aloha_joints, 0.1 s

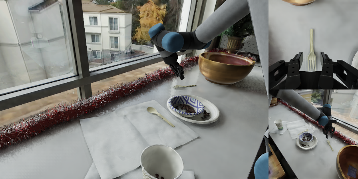R joints -210 -56 94 -128 -125 90, 556 -327 80, -29 -49 -82, -87 50 1, 39. Camera 175 415 393, 62 -63 -46, -70 -71 3
[-3.661, -0.975, 1.639, -2.227, -2.182, 1.572, 0.46]

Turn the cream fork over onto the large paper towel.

[-3.662, -0.973, 1.640, -2.233, -2.182, 1.570, 0.46]
